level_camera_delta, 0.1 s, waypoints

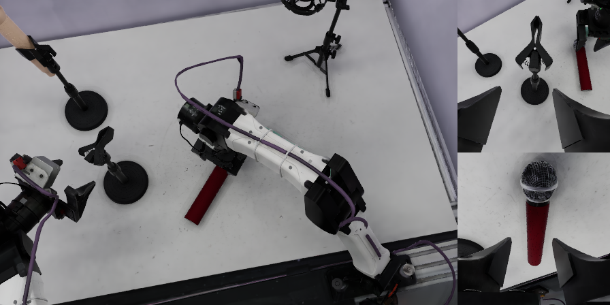R -28 1049 315, 6 99 14, 87 2 -50, 63. L -306 875 238, 48 33 81, 86 1 -51, 76. Camera 1137, 0 95 31, 100 0 0

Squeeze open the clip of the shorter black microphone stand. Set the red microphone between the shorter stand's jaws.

R502500503503502496501 L503498498500501499501
